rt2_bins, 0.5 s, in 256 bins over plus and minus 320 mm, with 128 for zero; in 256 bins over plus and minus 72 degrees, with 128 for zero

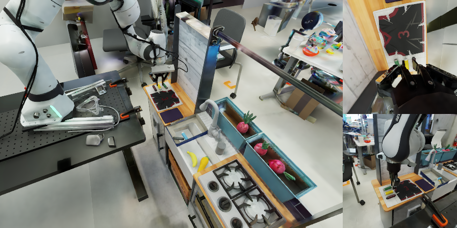R 562 166 63, -2 -1 -100, -99 15 2, 30. Camera 272 -754 811, 25 63 -74, 93 -38 0

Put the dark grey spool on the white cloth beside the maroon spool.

0 122 66 131 128 128 53 166
